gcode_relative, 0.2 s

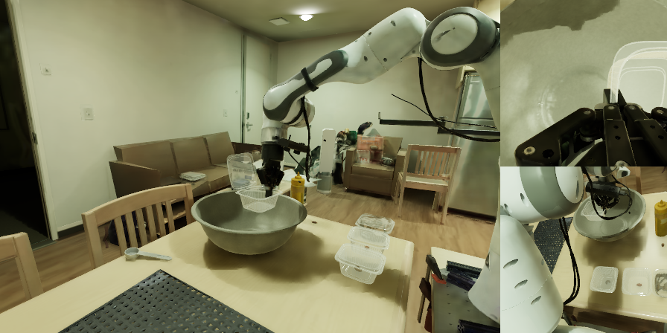R 613 48 182, -11 29 -95, 15 95 27, 3. Camera 229 747 463, 54 -81 -23, -83 -56 2

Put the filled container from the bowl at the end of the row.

G91 G1 X-45.0 Y23.8 Z18.5 A0.0 B0.3 C16.3 S0.1
